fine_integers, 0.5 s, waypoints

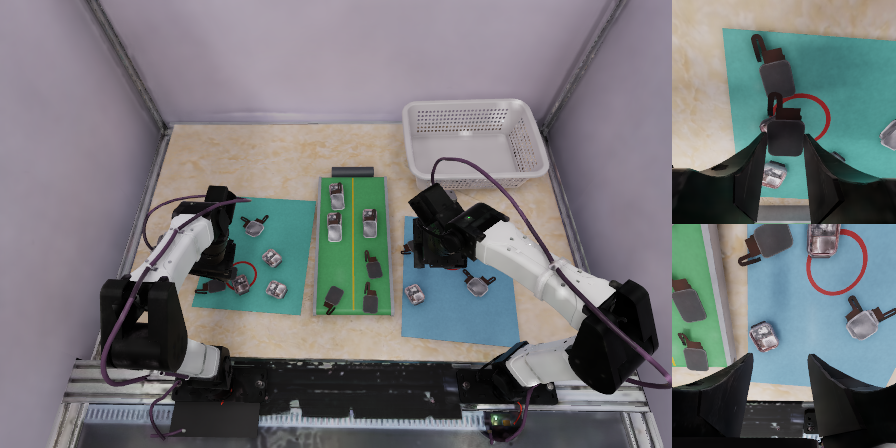R 237 -158 120, 38 1 -92, 0 -100 -1, 54. L 238 316 73, 2 34 -94, 100 -2 2, 33. Camera -157 25 954, 51 3 -86, 1 -100 -3
23673,-15796,12029,-30737,52,-6117,5370,23760,31616,7256,-20512,-20275,-3852,3295

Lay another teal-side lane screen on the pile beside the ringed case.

23693,-15822,12034,-30749,68,-6138,5394,22776,35650,3711,-17811,-22483,-3441,1852
